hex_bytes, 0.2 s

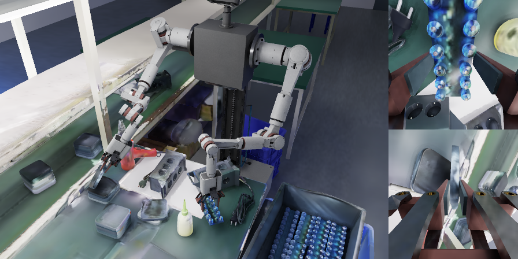R -411 1007 1158, -57 82 -1, -82 -57 -3, 13. L 68 1101 1010, 0 100 0, -94 0 -34, 60. Camera 1166, 0 56 83, 100 0 0

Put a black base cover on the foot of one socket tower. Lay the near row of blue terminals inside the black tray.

8078377E2800800800FFF800800800800800800642
